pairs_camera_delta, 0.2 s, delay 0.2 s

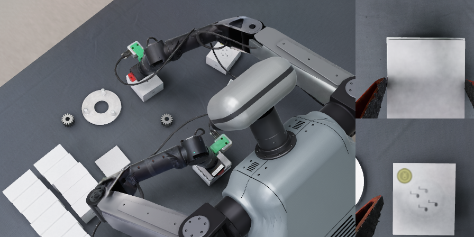R -118 -162 1514, -25 9 96, 79 -55 26, 91. L 108 140 1405, 28 22 93, 65 67 -35, 76. Camera 1390, 0 -43 -90

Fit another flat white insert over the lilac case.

R: position x=+0 y=+0 z=+0 grip=+1 | L: position x=+4 y=+5 z=+1 rotation rx=+2.4 ry=+0.6 rz=+0.2 grip=-41
